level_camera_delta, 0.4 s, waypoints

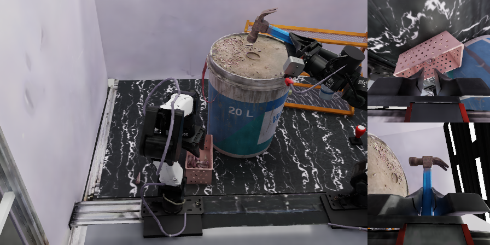R 304 515 973, -73 -28 62, 26 -96 -13, 25. L 48 915 926, 7 98 18, 42 -19 89, 31. Camera 997, 0 65 76, 100 0 0

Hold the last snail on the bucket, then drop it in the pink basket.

R500500499500500500475 L492479499498490498501
